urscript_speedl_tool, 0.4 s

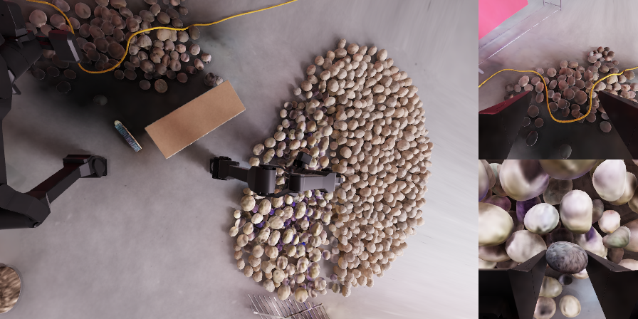R 416 802 -98, -4 100 1, -42 -1 -91, 41. L -345 582 287, 2 66 75, 100 0 -2, 86. Camera 861, 23 97 -5, 97 -23 0

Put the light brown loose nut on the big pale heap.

speedl(in_tool([-0.002, -0.002, -0.001, 0.00, 0.00, -0.01]), a=5) # right
rq_move(82) # right
speedl(in_tool([0.000, 0.000, 0.000, 0.00, 0.00, 0.00]), a=5) # left
rq_move(0) # left
